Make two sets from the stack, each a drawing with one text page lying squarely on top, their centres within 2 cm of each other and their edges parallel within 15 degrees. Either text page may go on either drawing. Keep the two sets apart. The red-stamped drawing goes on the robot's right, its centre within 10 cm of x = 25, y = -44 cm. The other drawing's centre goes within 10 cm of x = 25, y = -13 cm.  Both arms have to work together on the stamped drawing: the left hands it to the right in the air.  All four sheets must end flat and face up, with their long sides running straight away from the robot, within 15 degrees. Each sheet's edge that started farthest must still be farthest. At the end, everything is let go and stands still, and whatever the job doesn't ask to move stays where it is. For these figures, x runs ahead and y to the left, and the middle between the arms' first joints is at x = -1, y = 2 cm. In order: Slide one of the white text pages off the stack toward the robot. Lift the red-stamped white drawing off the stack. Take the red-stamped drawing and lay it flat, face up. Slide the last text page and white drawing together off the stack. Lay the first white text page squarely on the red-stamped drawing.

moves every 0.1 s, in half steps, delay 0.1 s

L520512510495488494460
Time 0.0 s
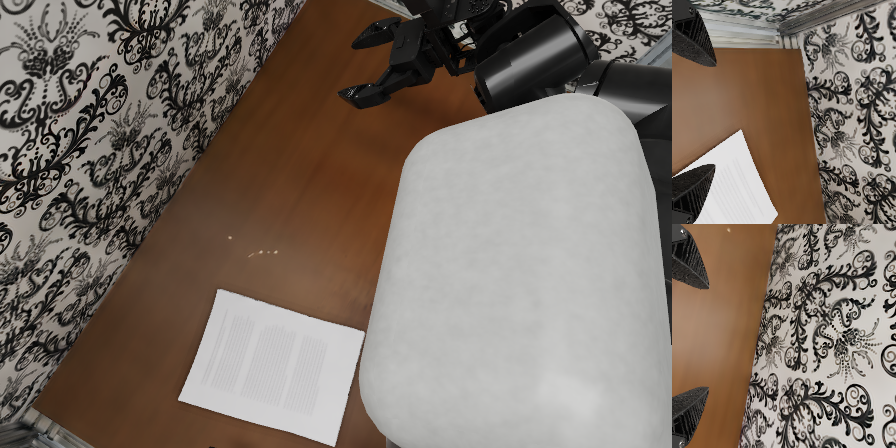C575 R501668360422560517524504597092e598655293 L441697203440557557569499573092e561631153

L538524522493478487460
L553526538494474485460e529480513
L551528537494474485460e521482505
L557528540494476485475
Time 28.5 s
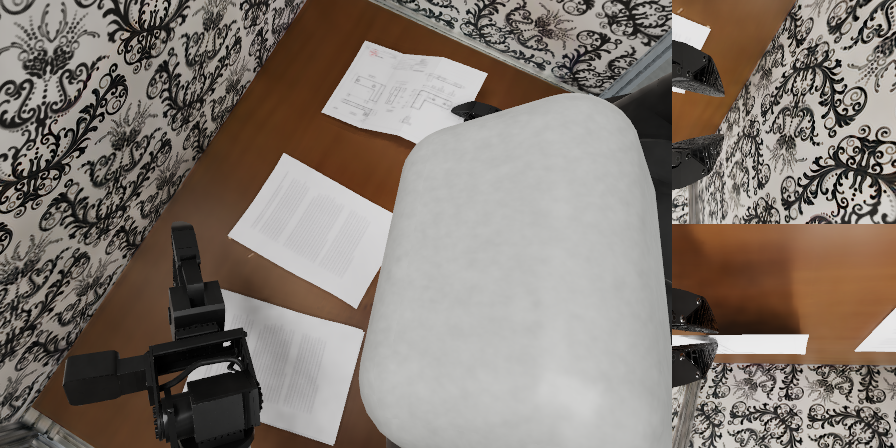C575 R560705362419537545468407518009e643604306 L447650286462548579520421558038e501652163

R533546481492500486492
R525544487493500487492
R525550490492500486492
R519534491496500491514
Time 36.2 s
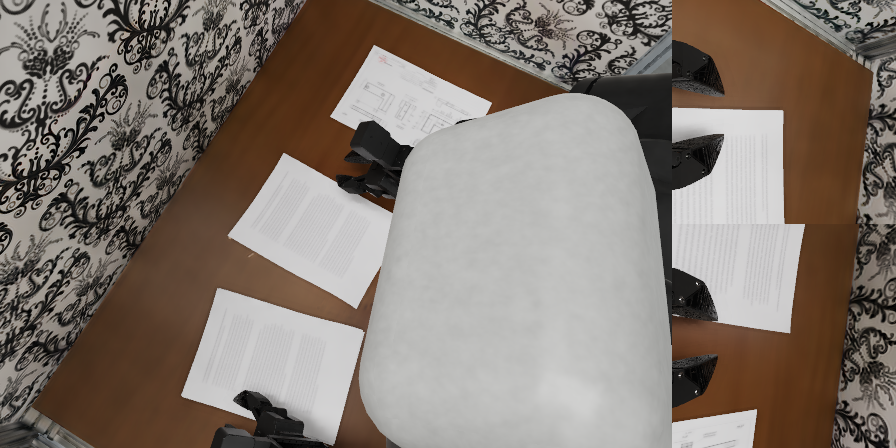C575 R503711335443575534542490590034e614645284 L455713220436575518527500596038e550636149

R479510495491506501500e481514514
R479508495492506503500e486512522
R488508504496504501500
R488506501496504501500
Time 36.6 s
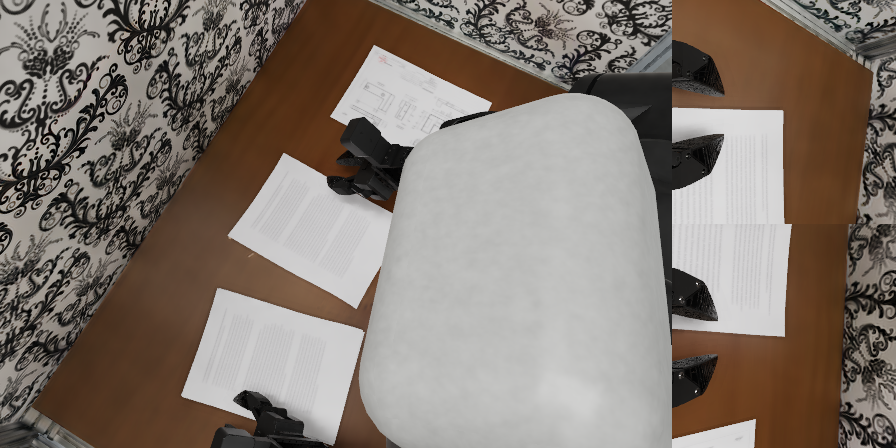C575 R499713334444576533546496589034e611648285 L455713220436575518527500596038e550636149

R488504501
R489506498497504500500e496506525
R490508497496504501500e498504531
R490506500496502501500
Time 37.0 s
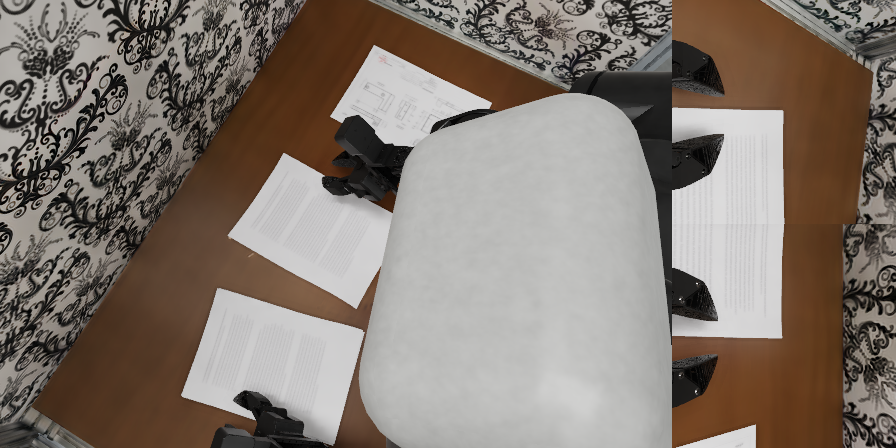C575 R496713333444576532549499587034e609649286 L455713220436575518527500596038e550636149

R494504499
Re500502510
R501504502e503500510
R502504503
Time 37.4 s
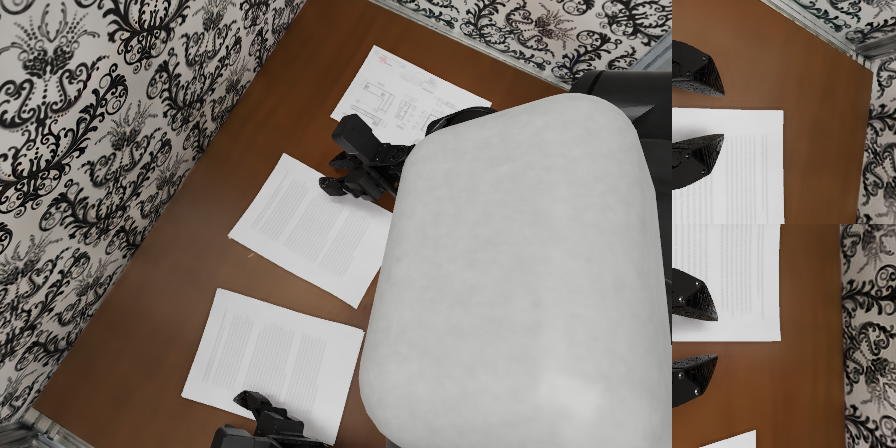C575 R495714333444577531550501587034e608650288 L455713220436575518527500596038e550636149

hold
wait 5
R505510494 L503514500
R511518487502502499500 L503526500
R517522483 L507528503
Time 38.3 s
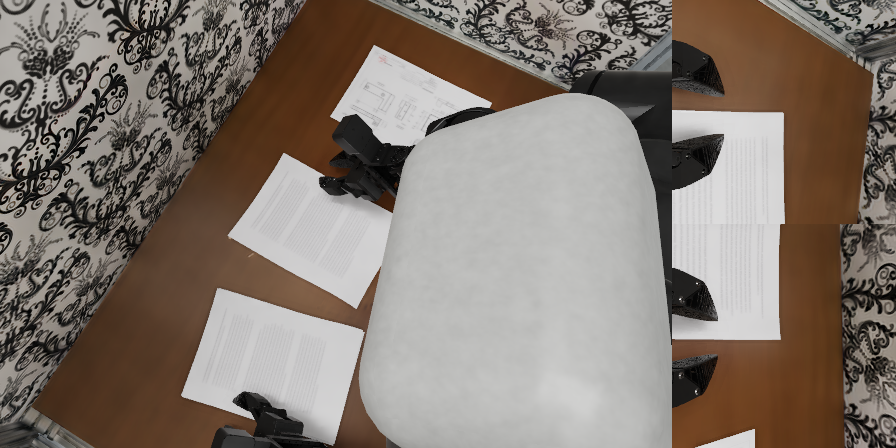C575 R496715333444576532550500587034e609649289 L455714219436575518527501596038e549636149

R513518483e520488520 L505522504e485502489
R509512491e517490530 L504514505e482500486
R508514497 L502512503500500500500
R503512498 L502510503
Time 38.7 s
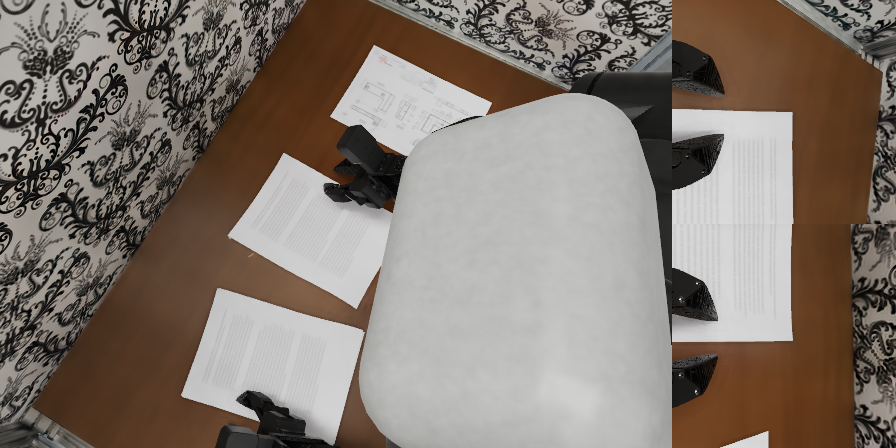C575 R498718331445576533551500586034e612648292 L455718219436575518527500596038e548637148

R503514498 L504510502
R502514499e505496524 L504510502
R502514499e506496528 L504512505e487500492
R501510502 L504510505e485500489
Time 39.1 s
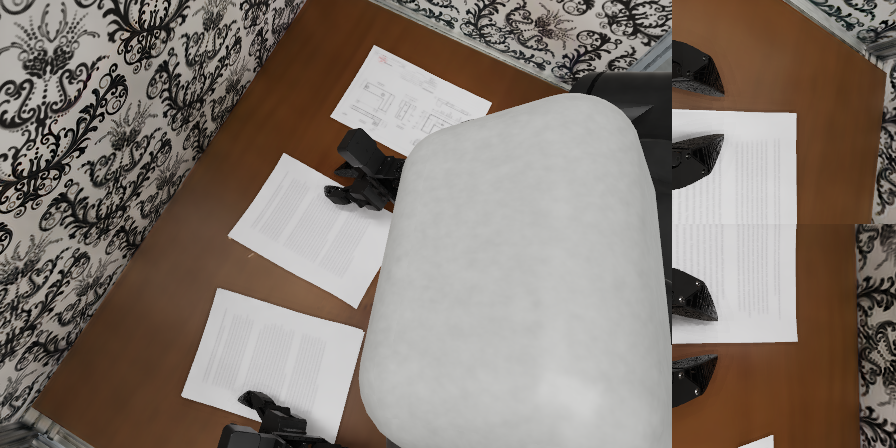C575 R498720331445577533551500586034e612647294 L456720219436575517526501596038e547637148

R499504498500500500466 L502504503500500500462
R499500498500500500466 L502500503500500500462
R500500500500500500476 L502500503502500499472
R500500500500500500493e502498513 L502502503502500499491
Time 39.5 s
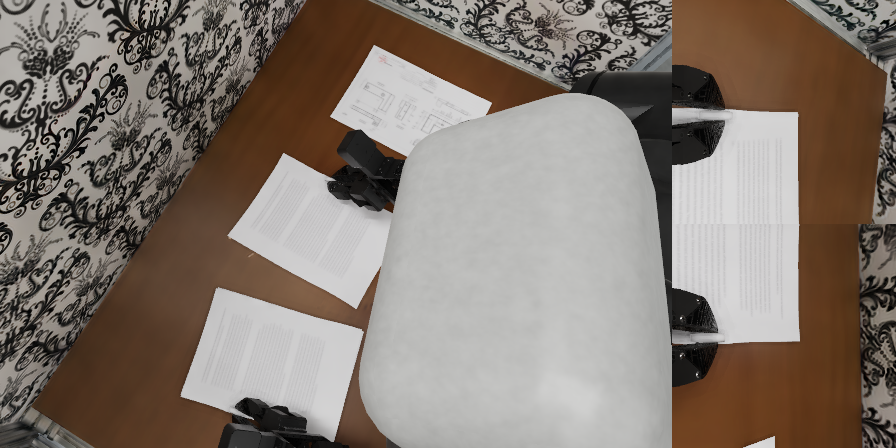C575 R498721331445577533550500586008e613647296 L456721219436575517526501597009e546637147

R500500500500500500492e501498512 L502500503500500500492
R500500500500500500493 L501500502500500500492
L501500502502500499492
hold
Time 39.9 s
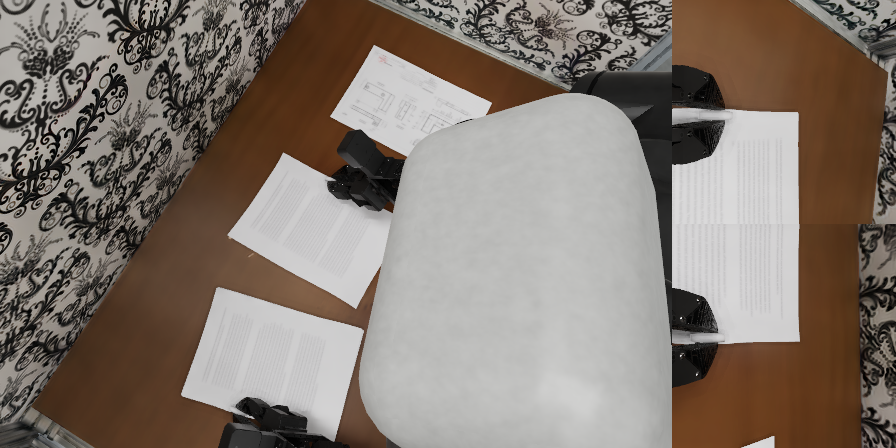C575 R498721331445577533550499586008e613647297 L456721219436575517526500597009e546637147

hold
R501480502
R502460503
R518460531 L501484502
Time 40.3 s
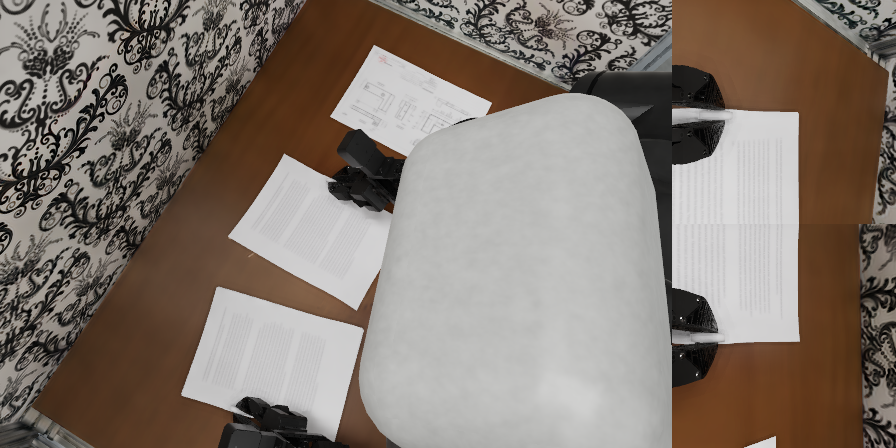C575 R498719330445577532550500586008e613646297 L456721220436575517526500597009e546637147

R534474554 L501470502
R539486553 L498468501
R536490550 L503478518503502500492
R542494554 L511484536506502498492
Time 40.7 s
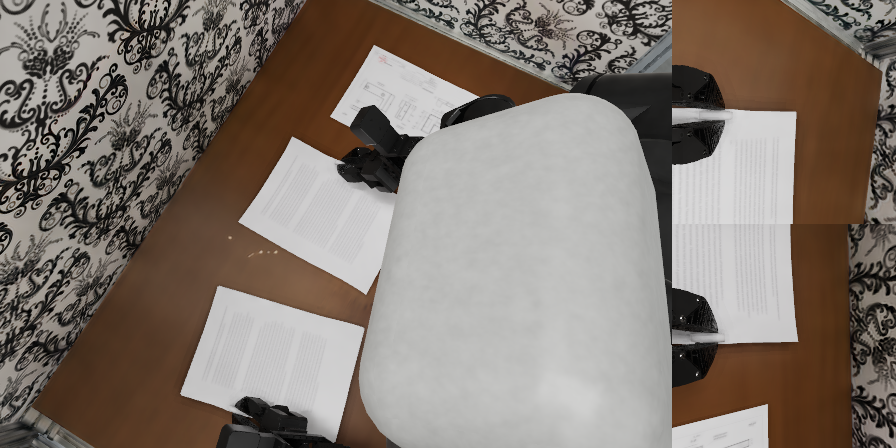C575 R504715338445577532550500586008e618643300 L456717221436575518526499596009e546636147

R548494566 L518486549508504497492
R533496545 L511488536506502498492e488506501
R533498545 L513494542510504497492e487508499
R538496552 L518496559516506495492
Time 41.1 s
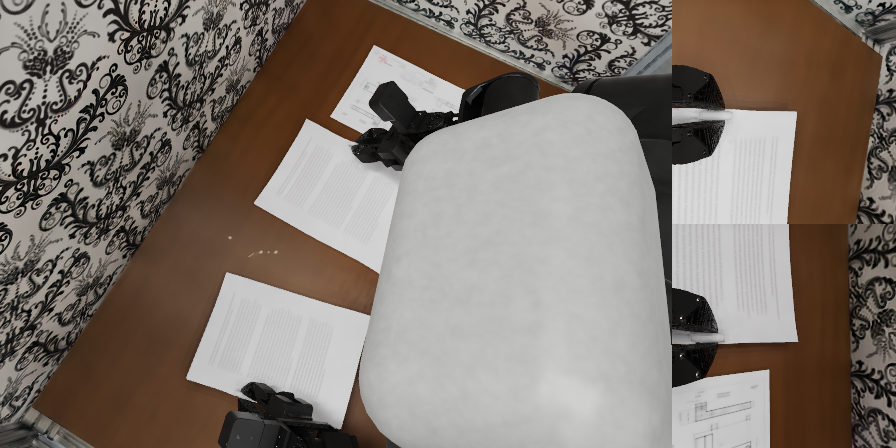C575 R510713348444577532550500586008e622639303 L459714228438575523528494596009e545638148

R549496568 L523500570519508491492
R535496544 L514498547511504495492
R533496543 L513498545512504496492
R538496552 L521500559518506494492
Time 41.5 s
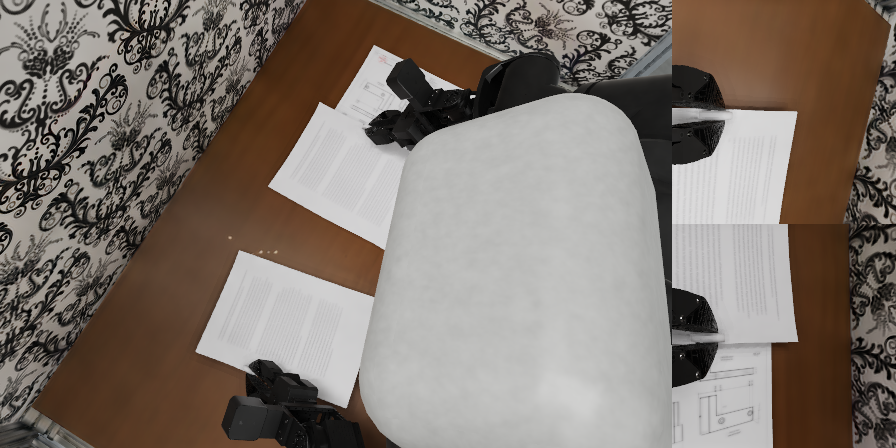C575 R517713357445577532550500586009e626634306 L463714239442575533532483593009e544640149

R549496568 L523498570521508492492
R535496544e508490501 L516498545514506495492e482510503
R533496543e507492500 L513498545512504496492e480510502
R538496552 L520500558515506494492
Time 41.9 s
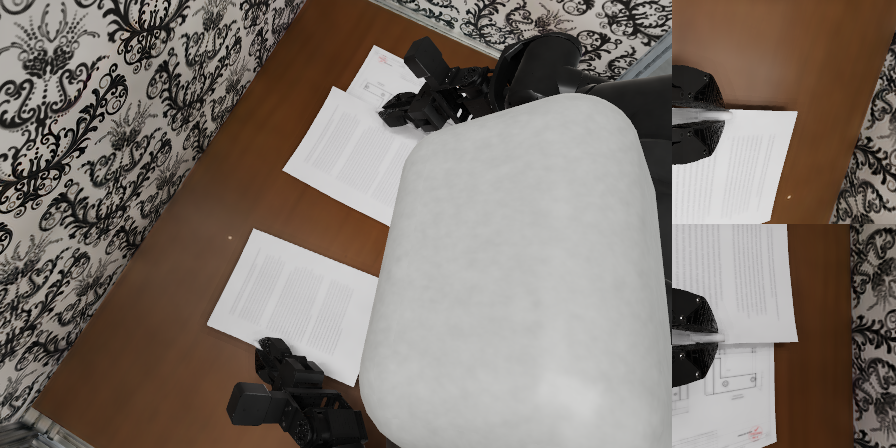C575 R524712366445577532550500587009e629631308 L467714249447573544534471589009e543642151

R548494569 L525498571521510492492
R533496545 L516498545514506495492
R532498544 L513502542511504495492
R536498550 L518500559517506493492
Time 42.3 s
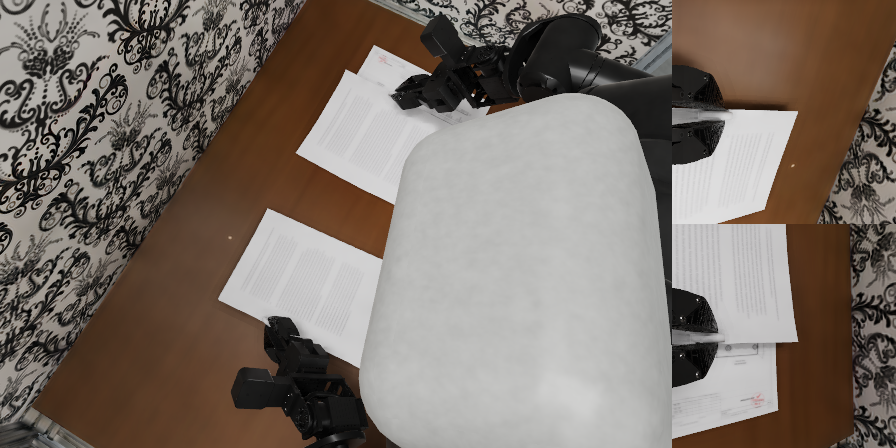C575 R531711376445577532550500586009e630628309 L471714260453570554537460584009e541644153

R549498568 L522500571521508492492
R533498545 L513500545512504496492e480512507
R535500544e499498506 L515502544509504496492e477514509
R536502550e497500510 L521504556514506495492
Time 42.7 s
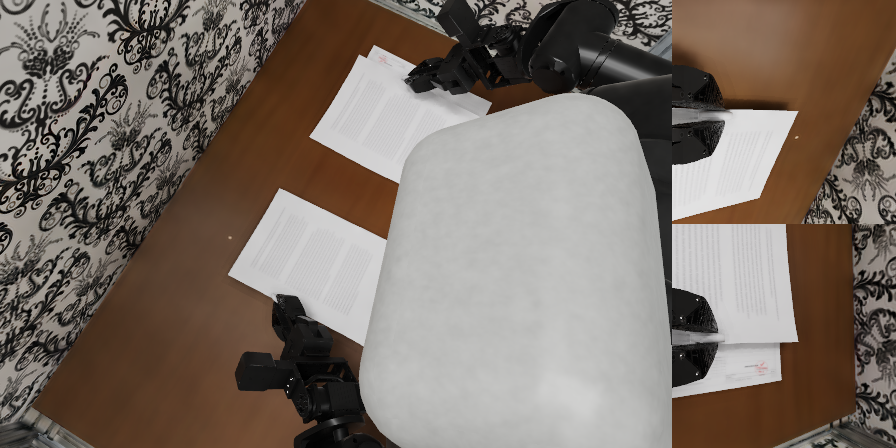C575 R539711385445577532550500586009e631626312 L474714271458565563538450577009e539647157

R541502559 L521504559515506494492
R535514551 L518512556509504496492
R534524550 L517518557508502497492
R524536532 L519518553e478518528
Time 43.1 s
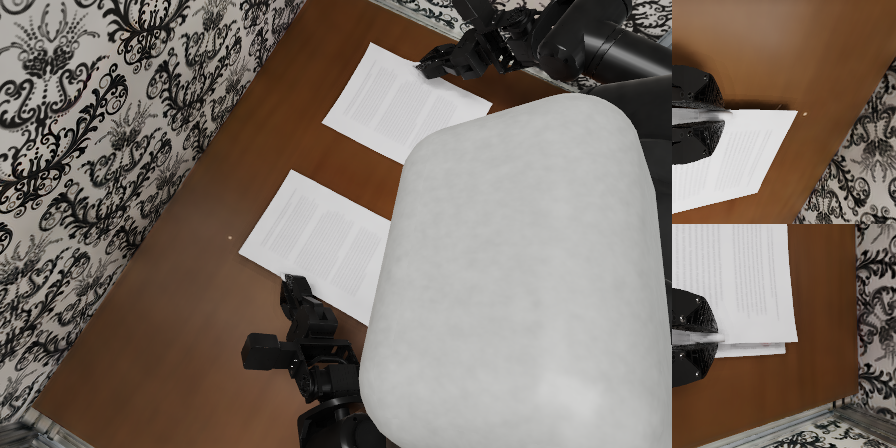C575 R546713395444577533550500586009e630626314 L478716282463561570539442572009e537650162

R511542515 L515520541e472516520
R500526503498498501519 L509512523500502503519
R498508501500498500519 L504504509498502501519
R497494502500500500519 L500494503500500500519
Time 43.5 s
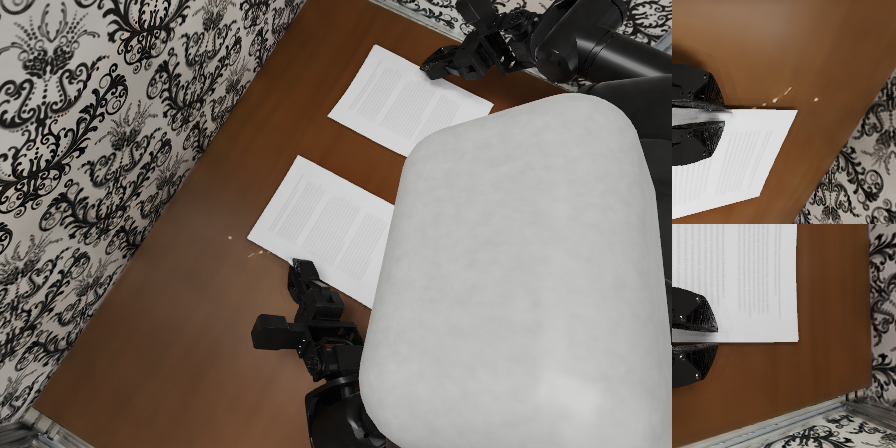C575 R548719398445577532550500586015e628627316 L480719288463560571539441571015e534653166

R497490500500500500510 L498488501500500500510
R497468502501500502525 L497464500500500500536e477498482
R500452503501500502522 L498442497500500500533e474496474
R503438508502500499537 L484416495502500503540
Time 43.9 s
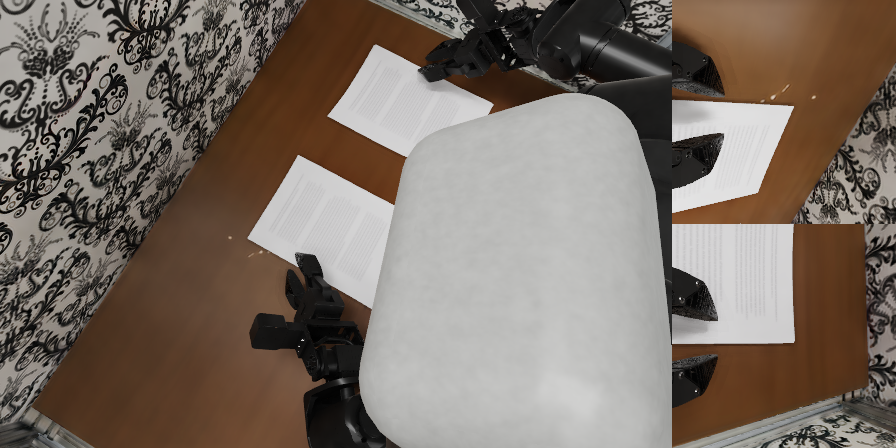C575 R548716398444577532550501586039e629626316 L480715288464561570538441571044e532653164

R507430510502500499527 L475408489501500502540
R505438514503498500539e510488493 L476442488501500502530
R505458511503498500527e504496492 L486476495501500502517
R505472506501500502518 L499500498498500501506
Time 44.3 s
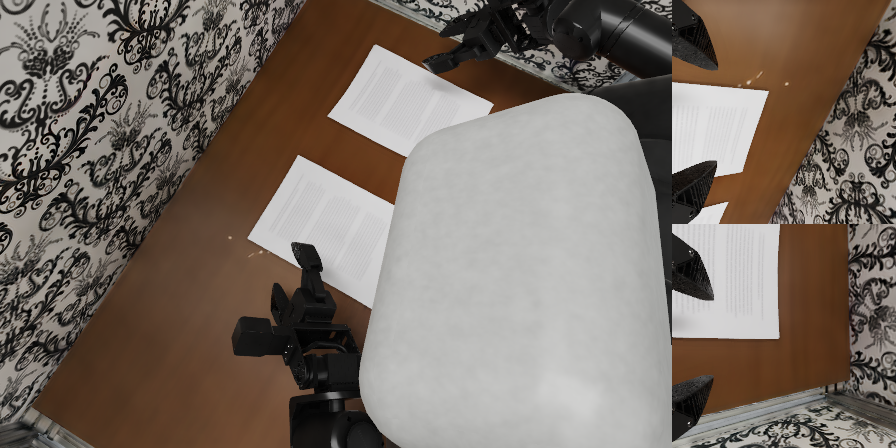C575 R549705399445577532550500587080e632623316 L477701287463560571539441570089e529652160

R502476503501500502507
R504484502
R502486503
R502486503
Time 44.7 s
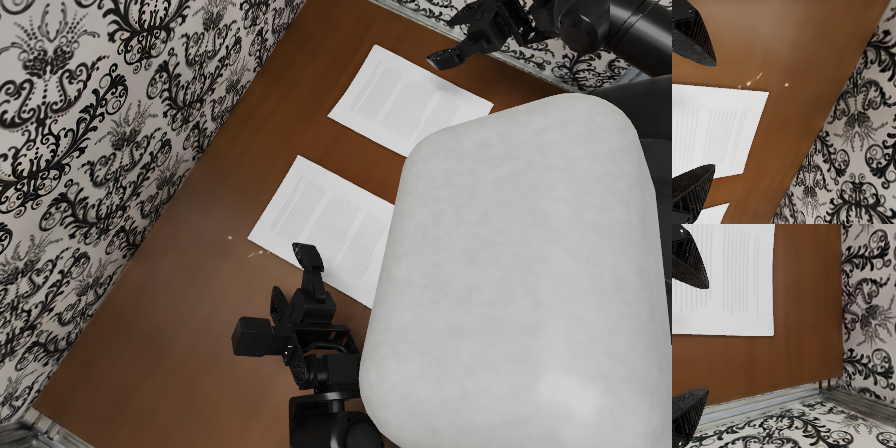C575 R550701400444577532550500587093e633622315 L477701286463560571539441571093e529651160

R501486502
R501486502
R501488502
R500492503
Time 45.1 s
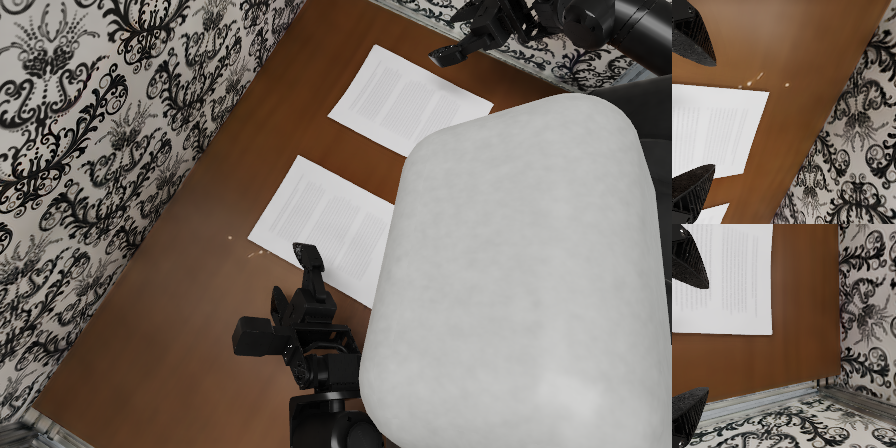C575 R551699400444577532550500587093e633621315 L477701286463561571539441571093e529652160

R498496501
hold
hold
hold
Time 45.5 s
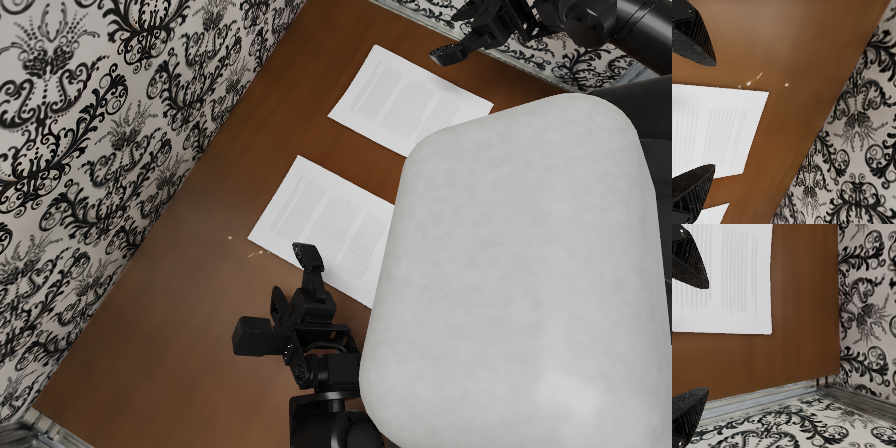C575 R551698400444577532550500587093e633621315 L477701286463560571539441571093e529652160

hold
hold
hold
hold
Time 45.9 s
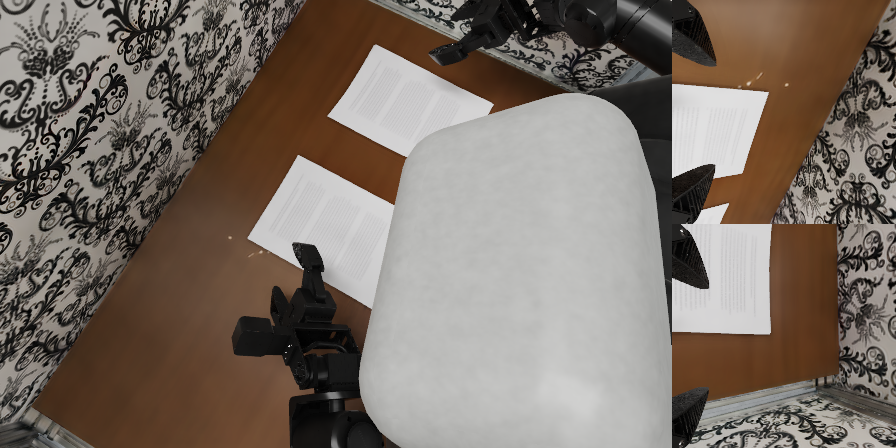C575 R551698400444576532550500587093e633621315 L477701286463560571539441571093e529652160

hold
hold
hold
hold
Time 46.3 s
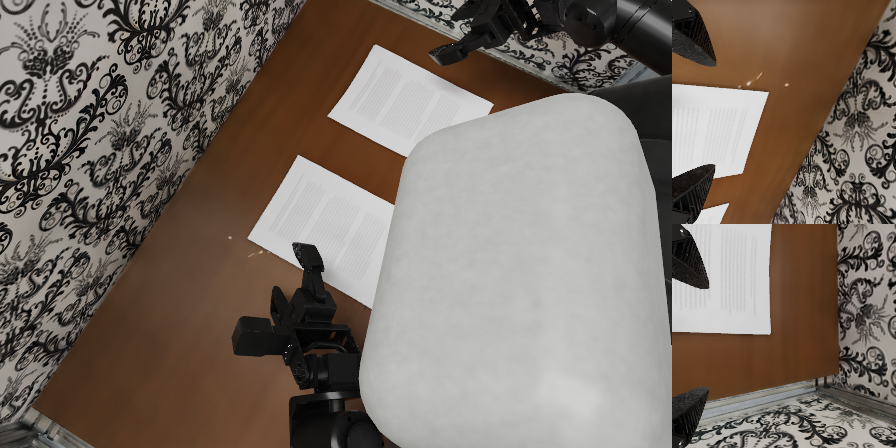C575 R551698400444576532550500587093e633621315 L477701286463560571539441571093e529652160

done
